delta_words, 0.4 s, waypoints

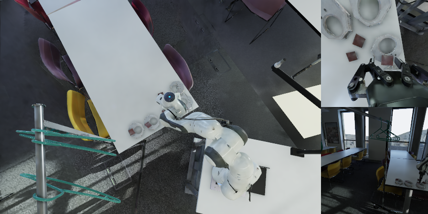R 47 1368 339, -2 100 2, 17 2 -99, 73. Camera 1442, 0 97 26, 100 0 0

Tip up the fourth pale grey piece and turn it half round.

R right 160 down 6 away 30 tipnear 1 ccw 13 tipright 1 close 7
